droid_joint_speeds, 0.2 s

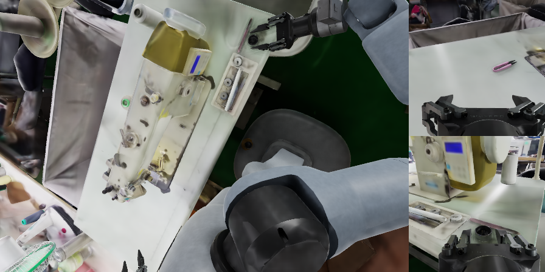R joints -113 59 67 86 36 21 -60, 232 -456 10, 80 46 -37, 50 -87 0, 43. L joints 97 -71 -89 -115 -8 29 71, 295 452 111, 75 -29 -60, -36 -93 0, 103. Camera 55 -367 743, 24 32 -91, -85 -39 -36

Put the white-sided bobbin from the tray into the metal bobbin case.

[-0.06, 0.00, 0.06, 0.07, 0.02, -0.03, -0.01, 0.58, 0.00, 0.00, 0.00, 0.00, 0.00, 0.00, 0.00, 0.00]
